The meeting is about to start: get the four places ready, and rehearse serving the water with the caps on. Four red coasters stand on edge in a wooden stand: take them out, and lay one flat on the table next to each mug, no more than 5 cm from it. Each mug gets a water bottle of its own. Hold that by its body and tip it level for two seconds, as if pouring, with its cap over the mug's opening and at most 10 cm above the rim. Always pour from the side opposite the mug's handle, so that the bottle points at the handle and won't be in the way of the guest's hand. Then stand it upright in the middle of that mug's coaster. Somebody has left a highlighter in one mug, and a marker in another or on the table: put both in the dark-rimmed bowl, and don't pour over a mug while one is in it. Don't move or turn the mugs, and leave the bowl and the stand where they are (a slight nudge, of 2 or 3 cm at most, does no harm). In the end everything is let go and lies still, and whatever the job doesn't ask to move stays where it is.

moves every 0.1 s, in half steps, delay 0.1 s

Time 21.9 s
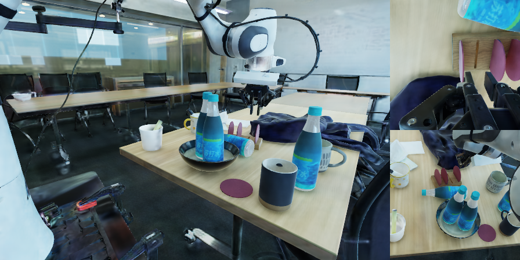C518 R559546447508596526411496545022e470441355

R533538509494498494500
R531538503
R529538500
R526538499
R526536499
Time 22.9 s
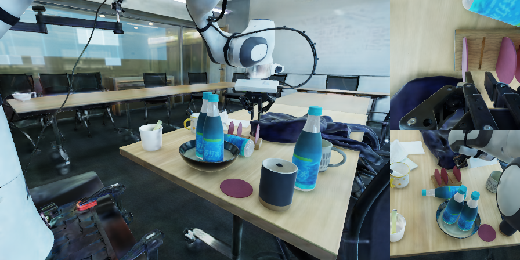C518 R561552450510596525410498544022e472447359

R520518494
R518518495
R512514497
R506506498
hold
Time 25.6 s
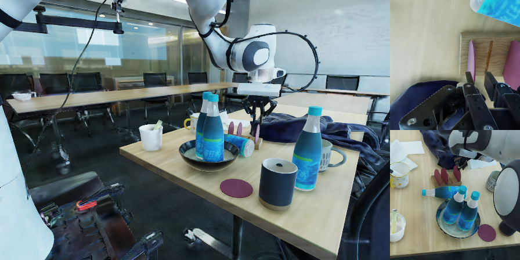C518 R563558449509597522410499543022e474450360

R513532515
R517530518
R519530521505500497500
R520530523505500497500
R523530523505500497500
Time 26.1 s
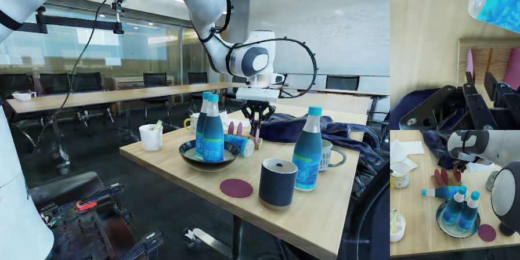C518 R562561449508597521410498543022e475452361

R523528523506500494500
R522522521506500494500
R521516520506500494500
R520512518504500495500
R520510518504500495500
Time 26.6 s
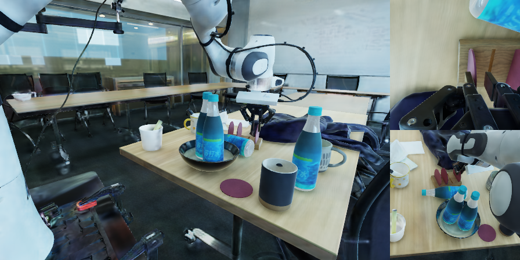C518 R563564450509597522410498543022e476454361

R520510518
R516510516
R511510512
R504506507
hold
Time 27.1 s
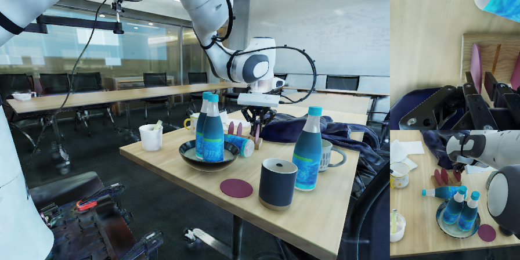C518 R565565452510597523410499544022e476456362

hold
R497494499
R497496499
R498498497
R497498495
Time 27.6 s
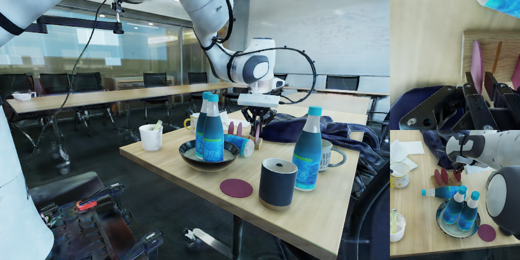C518 R565565453511597524410499544022e476457362

R497498495
R498498494
R498498494
R498498494
R497498495
R497498495
R497498495
R497498495
R497498495
R497498495
R497500495
R495500496
R496500498
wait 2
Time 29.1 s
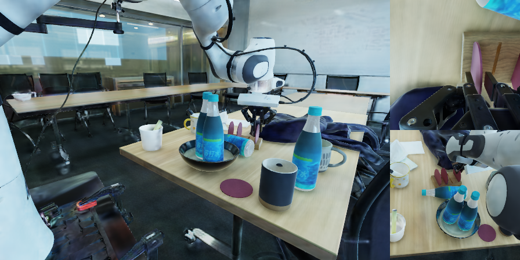C518 R565565452511597523410500544022e476456362

hold
hold
R500500500500500500478
R500500500500500500478
R500500500500500500482
R500500500500500500493
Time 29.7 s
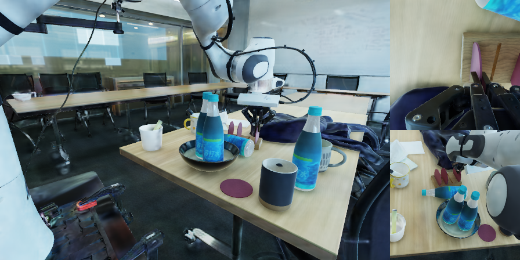C518 R565565452511597523410500543004e476456362

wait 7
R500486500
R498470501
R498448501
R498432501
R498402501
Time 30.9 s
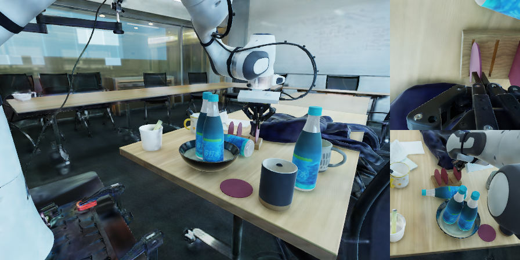C518 R565559452511597523410500543003e475453361

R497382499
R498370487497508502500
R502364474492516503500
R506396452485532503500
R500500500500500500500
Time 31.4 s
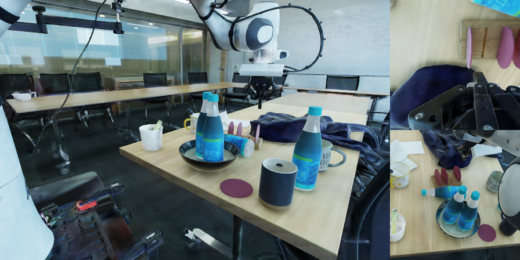C518 R565538449510597521411500546000e471445358

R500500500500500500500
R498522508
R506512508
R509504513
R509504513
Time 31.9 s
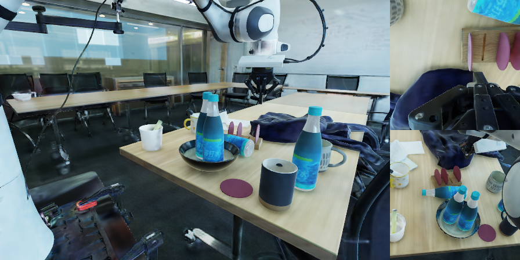C518 R564535447510598518412500547000e470442357

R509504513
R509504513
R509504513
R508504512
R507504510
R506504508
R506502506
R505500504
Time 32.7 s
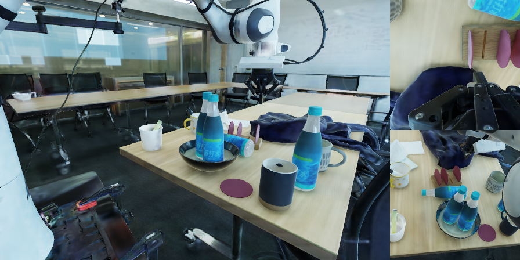C518 R564536448510598519412500547000e470442357

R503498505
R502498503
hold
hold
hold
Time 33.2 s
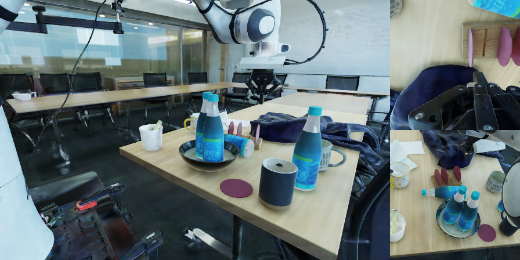C518 R565536448511597520412500547000e470443357

hold
hold
R496524501501498502529
R494548502503496501529
R495568503506496498525
R495574503508494497516
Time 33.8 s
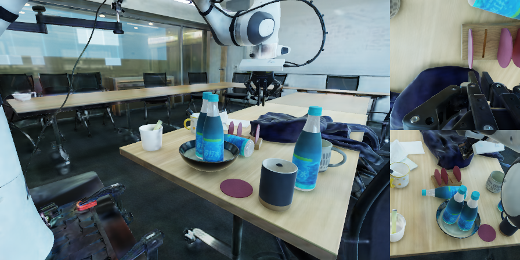C518 R565539449510597520412499547019e471444357

R493568500506494498505
R492554498507494500500
R492534498507494500500
R492524498504494499500
R492518498504496499500
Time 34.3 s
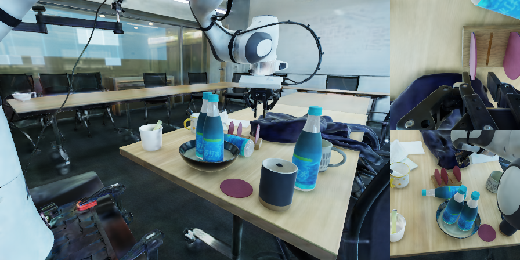C518 R565550450511597523411499546030e474448359

R493518500
R493520500
R494520502
R494520502
R494516502
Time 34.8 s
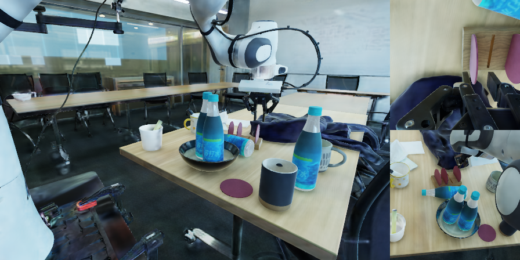C518 R565554450511597523411499546030e474450359

R496510501
R496504501
R496500501
hold
R496500501
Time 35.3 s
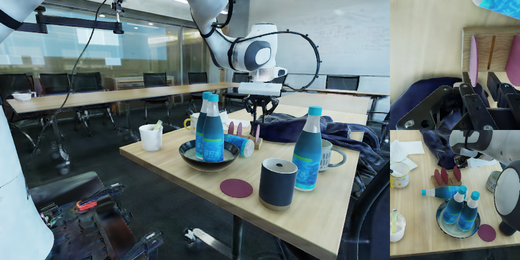C518 R565555451511597524411499545030e475450360

R496502498
R495502496
R497502495
R497500495
R498496497
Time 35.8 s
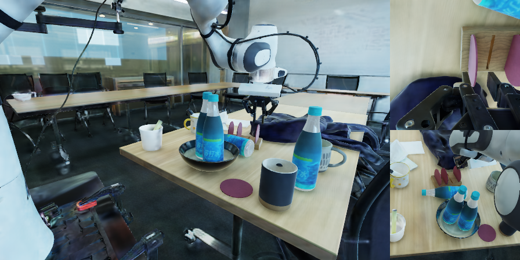C518 R565556451511596525410498544030e475450360

R498496497
R498494497
R498494497
R498496497
R498496497
hold
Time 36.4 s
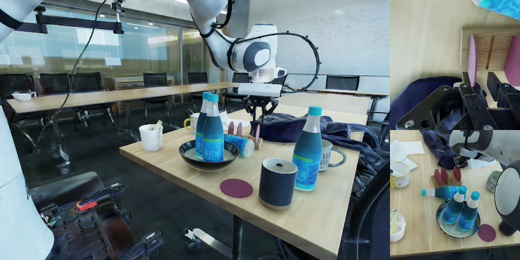C518 R565555451511596525410499544030e475450359

hold
hold
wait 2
R504518502
R504530507
R507540510
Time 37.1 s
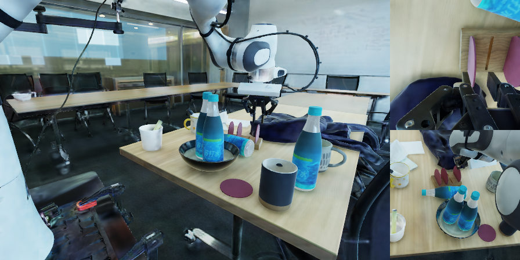C518 R564556450510596524410498544030e474450359

R510536510
R512536514
R513532515
R515530519
R515528522500498500500
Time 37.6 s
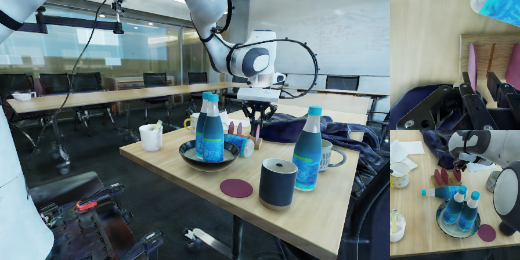C518 R564561450510597524410498544030e475452360

R516528523
R517528525
R516526523
R515520522
R515516522
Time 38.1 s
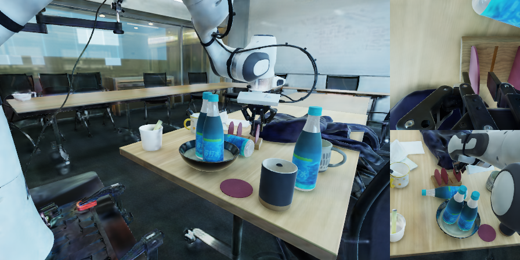C518 R564564450509597524410498544030e476454361

R515512522
R513510520
R512510521
R512510521
R511508519
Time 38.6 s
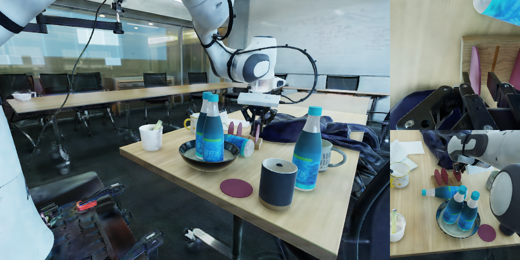C518 R564565451509597524410498544030e477455361

R510502515
R508496509
R505494504
R502492499
R499494496
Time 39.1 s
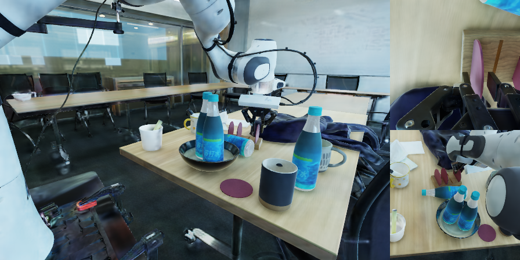C518 R566566453510597524410498544030e477458362

R498498494
R498500494
R498500494
R498500494
R498500494
R498500494
R498500494
R498500494
R497500495
R498500497
R496498498
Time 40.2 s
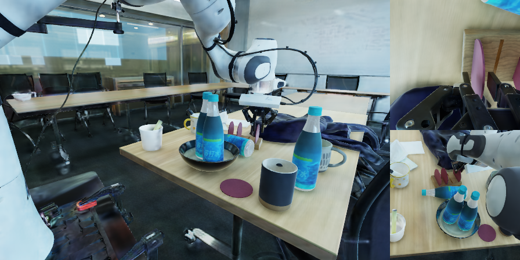C518 R566566453509597524410498543030e477458362

R497498499
R497498499
R497496499
R497496499502500499471
R497496499502500499471
R500496500502500499475
R501498502502502499486
hold
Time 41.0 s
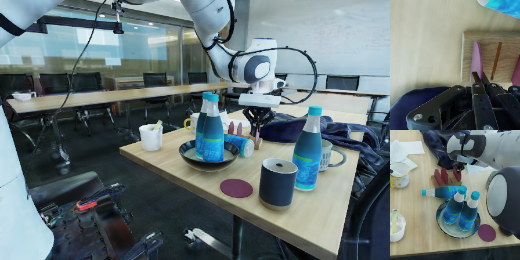C518 R565565452509597524410498543004e477457362

hold
hold
hold
hold
hold
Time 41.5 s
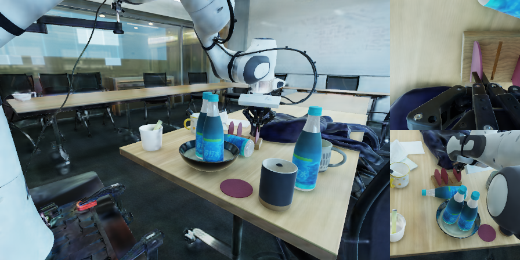C518 R565565452510597524410498543004e477457362

hold
R501486502
R501472502
R501458502
R500450500
R496462498
R493478493
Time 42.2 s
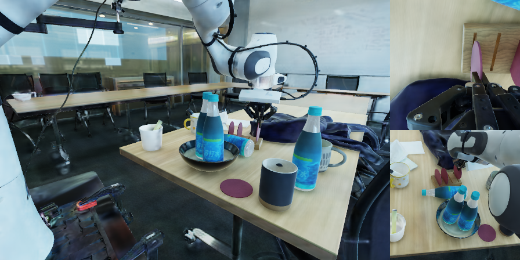C518 R567559454512596526410499544004e476455361

R489494491495498503496
R489502491495498503496
R489504491495498503496
R490502492495498503496
R493500493
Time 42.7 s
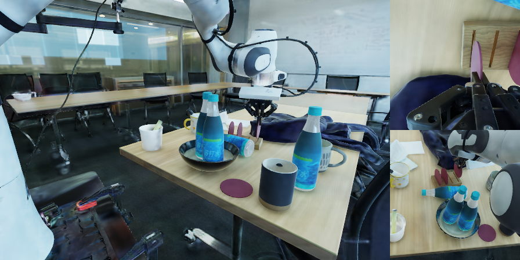C518 R566559453511596525410499544004e476454361

R495498496
hold
hold
hold
hold
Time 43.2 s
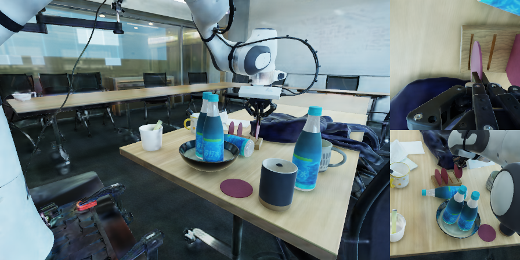C518 R565558453510597524410499543004e475452360

hold
R501478502
R501456502
R501416502
R501384502
R503372486494512502496
R508372468489524502496
R512408446484536501496
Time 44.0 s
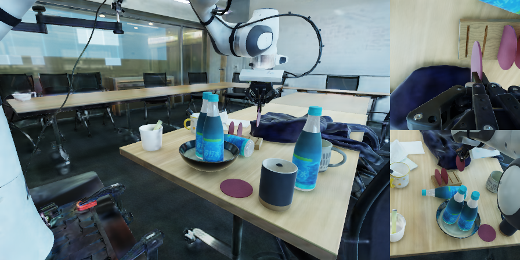C518 R565540451510597522412499547004e472446358

R516444434478542500496
R516484427476546500496
R514508425476548500496
R515524422476548500496
R513530419476548500496
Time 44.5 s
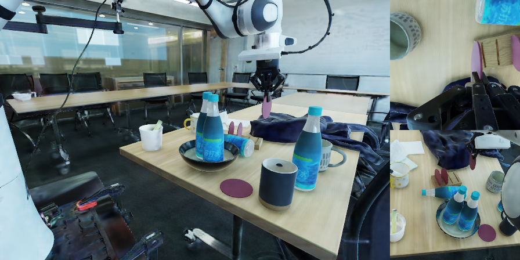C518 R567533437512599505426506567004e469441357

R513538419476548497496
R514544421476546497496
R510536447483532497496
R510542450483532497496
R511546444482534495496
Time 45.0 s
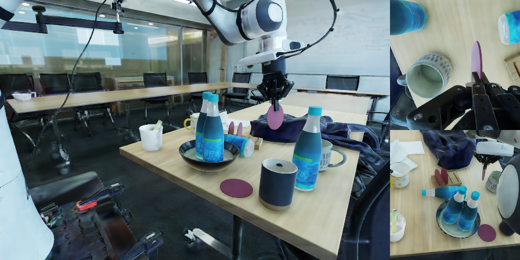C518 R569538420511599488447516583004e468442358

R510540457485528496496
R512548453485530496496
R511552449482534495496
R510548457485528496496
R511556456482528495496
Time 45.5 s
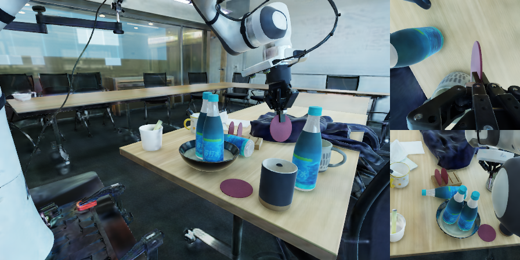C518 R570546407507596474468527591004e469445360

R513562455481530493496
R515558461484528494496
R518562469486524493496
R518558480488518493496
R519552489488514493496
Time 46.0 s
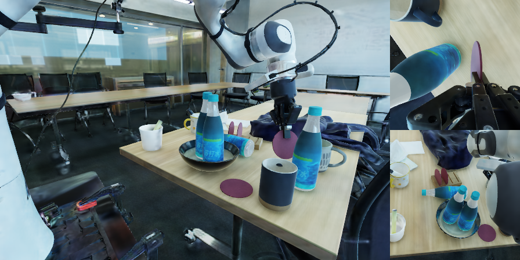C518 R570556396503593465484536592004e472449362

R519546497491512494496
R519534504493508493496
R518530509494504494496
R517528515
R515526519
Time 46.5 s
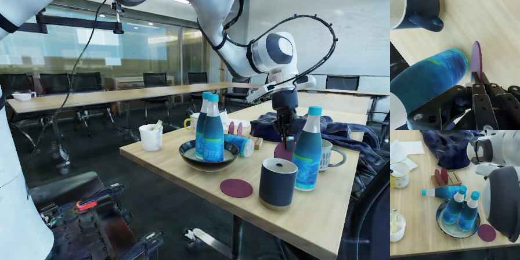C518 R571562393502592461491539592004e473453363

R515528519
R515528519
R515530519
R516526520
R517520522
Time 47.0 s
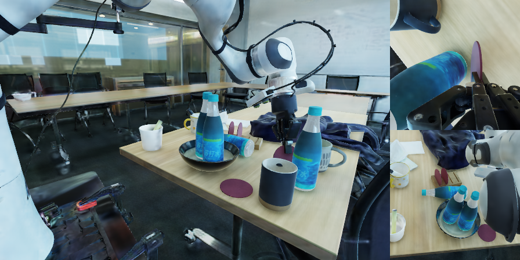C518 R570565393502592460491540591004e474455364

R519516521
R519512521
R519512521
R517512522
R515512519
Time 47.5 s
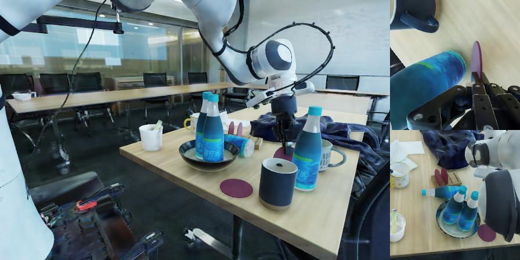C518 R571566394503591460491540591004e474456365

R512510514
R507506507
R504502502
hold
hold
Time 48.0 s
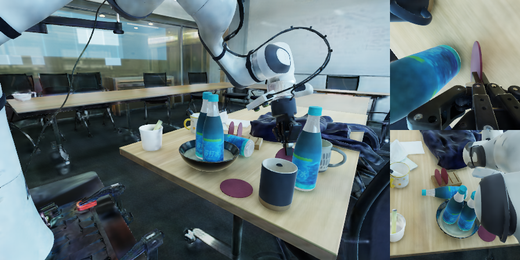C518 R573567395505591459491541591004e475459366

R496498501
R496498501
R496500501
R496500501
R496498501
R496498501
R497498499
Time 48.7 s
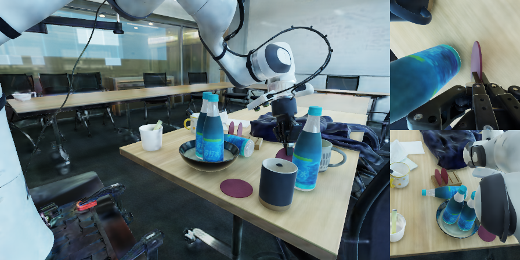C518 R573567396505591460491541591004e475459366

R497498499
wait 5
R496500498
R496500498
R496500498
R496500498501500502518
R496500498501500502518
R496500498501500502517
R496500498501498502506
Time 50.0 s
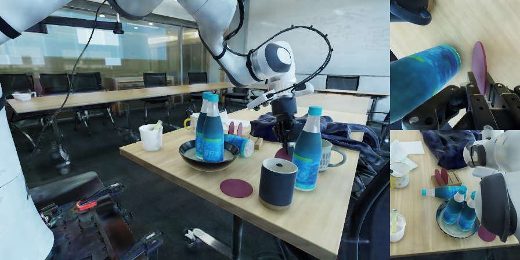C518 R573567396504592460491540591023e475459366

R499502498
hold
hold
R502502503
R502502503
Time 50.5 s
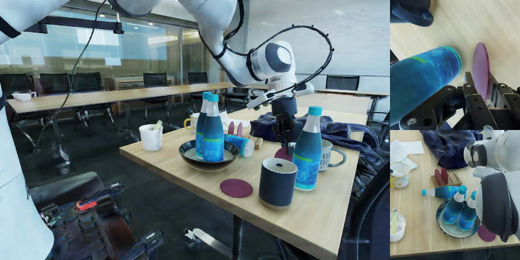C518 R572567395504592460490540591022e474458365

hold
hold
R496516519
R491530537501500502500
R492548556
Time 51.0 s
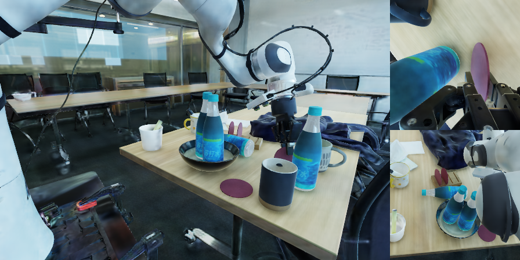C518 R571568397503592461489539591022e475460366

R497564570
R504572574
R508536579495504496500
R508494584493506497500
R503440590497496499500
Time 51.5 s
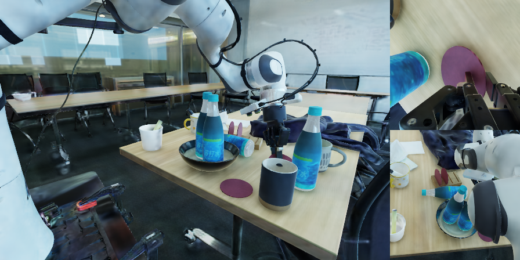C518 R569575409502593463487537592022e476466369

R496402594502484503500
R485398595507470507500
R473406593510460510500
R466422588512454514500
R460436583512452514500
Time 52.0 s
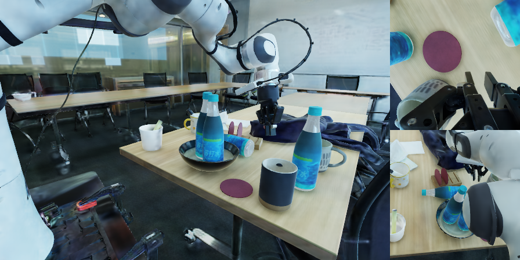C518 R567559426505595470472531591022e475468370

R457448580512452514500
R456456578512452514500
R468474553507466510500
R471480553508464509500
R470482559511460509500
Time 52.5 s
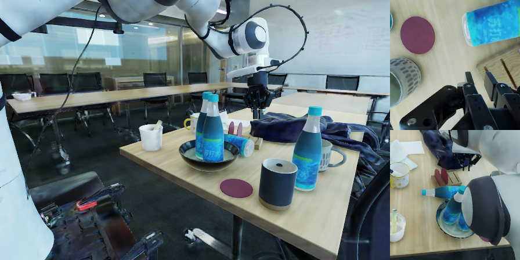C518 R560549440505598480445519581022e472463370

R465484570515454512500
R463482573517452510500
R464490572518452509500
R467498566518452509500
R478506542513466508500
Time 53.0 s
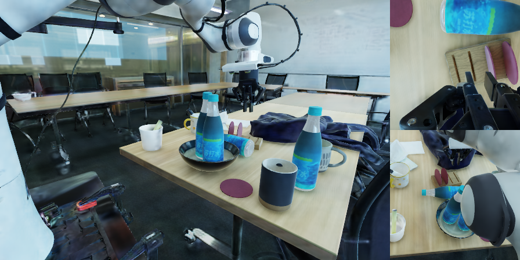C518 R552545456502600494420506560022e471461371

R481520530510472508500
R487530523507476507500
R487536521506476506500
R491534516505484504500
R497538509503490501500
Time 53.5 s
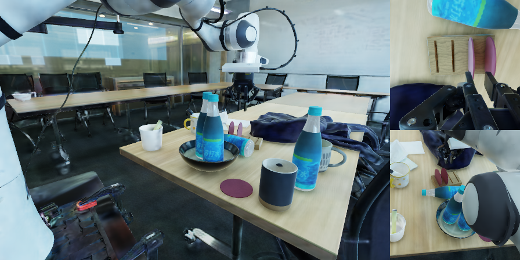C518 R549546461499600500412499547022e471461370

R501538504
R503540501
R503540498
R503540498
R504540499
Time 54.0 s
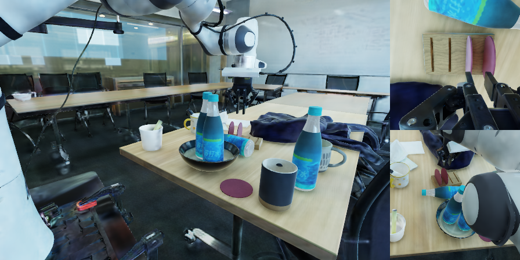C518 R548550462499600501410499544022e471461370

R504534499
R504528499
R504524499
R506520498
R506520498
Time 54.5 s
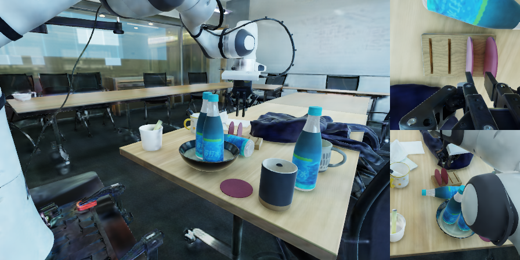C518 R548552462499600501410499544022e471462371

R506520498
R504518499
R506512501
R504504502
R504498502
R504494502
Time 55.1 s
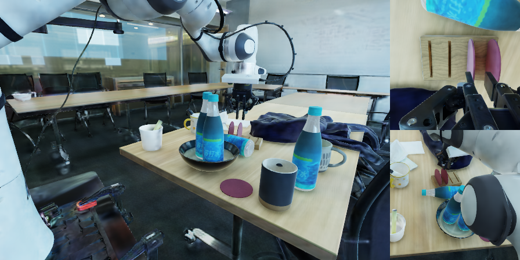C518 R548555462499600500410499544022e472463371

R504496502
R503498501
hold
hold
hold
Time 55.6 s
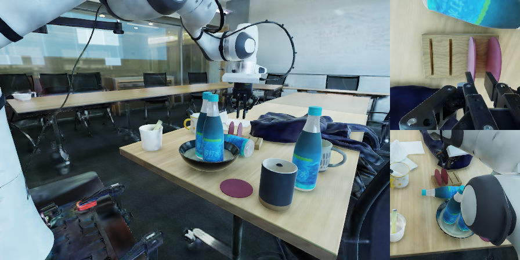C518 R549554462499600501410499544022e472464371

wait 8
R499516498
R499530498
R500538500
R501532502
R505528504
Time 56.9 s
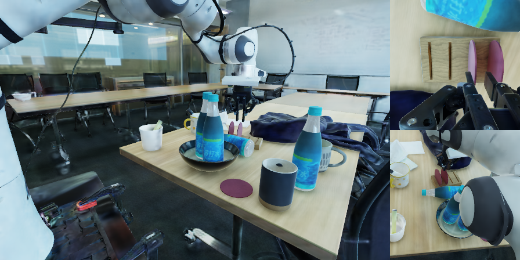C518 R548558461498600499410499544022e472465371

R507522507
R507522507
R507522507
R507522507503502498500
R507522507
